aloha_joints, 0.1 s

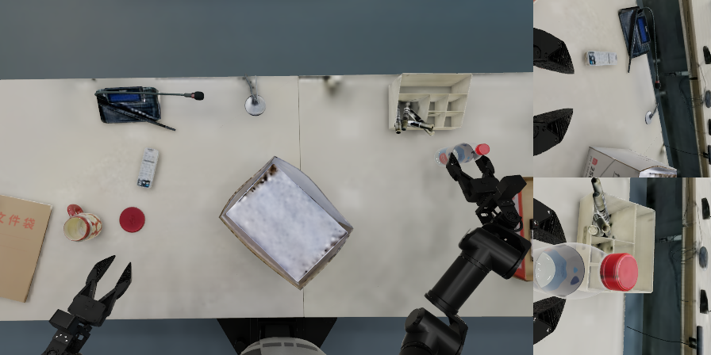R joints -23 -23 -30 -69 15 31 50, 579 -566 125, 82 7 -57, 9 -100 0, 62. L joints 35 9 61 -141 5 46 -75, 265 443 246, 75 -31 -58, -38 -92 0, 44. Camera 474 30 1172, 3 1 -100, 0 -100 -1
[0.615, 0.151, 1.071, -2.464, 0.080, 0.794, -1.301, 0.47, -0.399, -0.410, -0.527, -1.202, 0.256, 0.542, 0.872, 0.68]

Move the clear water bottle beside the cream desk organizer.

[0.614, 0.151, 1.071, -2.465, 0.075, 0.796, -1.303, 0.00, -0.404, -0.409, -0.527, -1.178, 0.254, 0.523, 0.864, 0.49]
